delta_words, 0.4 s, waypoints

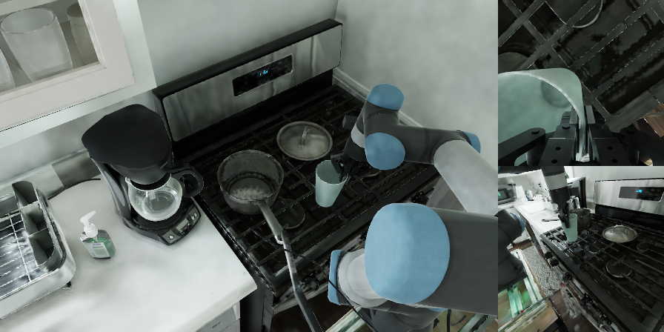R 273 819 673, -12 99 1, 99 12 -9, 4. Camera 991, 0 75 66, 100 0 0

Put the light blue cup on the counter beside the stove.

R left 100 up 70 near 24 ccw 26 close 4
